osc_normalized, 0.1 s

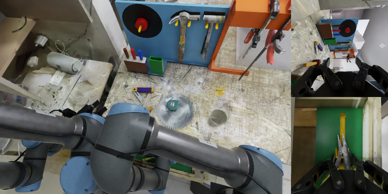R 162 44 187, 1 -26 -96, -100 -3 0, 61. L 290 343 607, 81 -59 1, -3 -2 100, 88. Camera 97 -13 1296, 35 22 -91, 23 -96 -14

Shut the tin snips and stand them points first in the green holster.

[0.000, 0.001, 0.005, 0.000, 0.000, 0.000, 0.09, 0.000, 0.000, 0.000, 0.000, 0.000, 0.000, -1.00]
